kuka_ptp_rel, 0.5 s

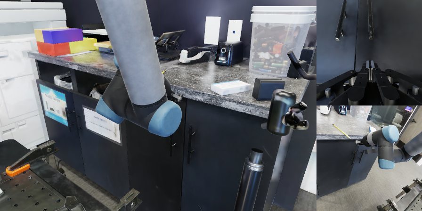R joints -187 -40 113 -209 -85 175, 703 73 -59, 73 0 -68, 0 100 0, 1. Camera 92 -319 248, 73 55 -40, 60 -80 0

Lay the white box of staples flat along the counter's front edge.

PTP_REL {A1 -4.03, A2 -20.18, A3 -10.34, A4 42.23, A5 -1.52, A6 8.60}
GRIP(57.6)
